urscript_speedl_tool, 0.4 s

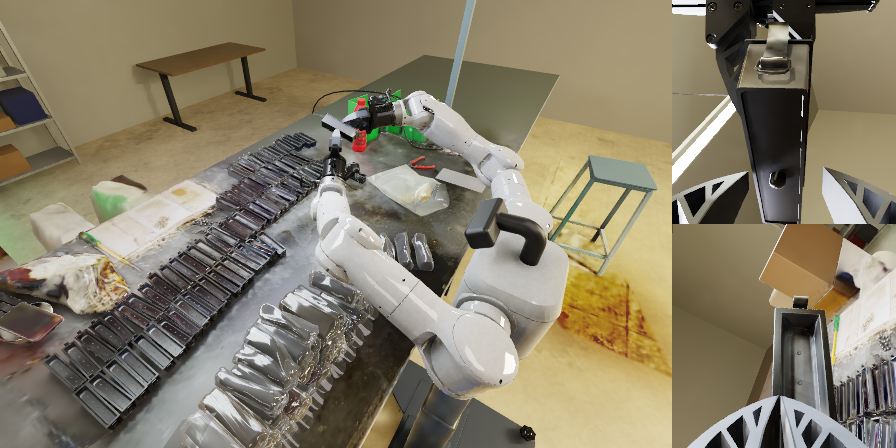R 29 429 1000, -98 9 -16, 0 88 48, 2. L 1 460 974, 8 -48 87, -1 87 49, 50. Camera 819, 0 65 76, 100 0 0

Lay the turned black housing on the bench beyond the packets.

speedl(in_tool([0.000, 0.000, 0.000, 0.00, 0.00, 0.00]), a=5) # right
rq_move(255) # right
speedl(in_tool([-0.002, -0.002, 0.035, 0.00, -0.01, -0.01]), a=5) # left
rq_move(112) # left
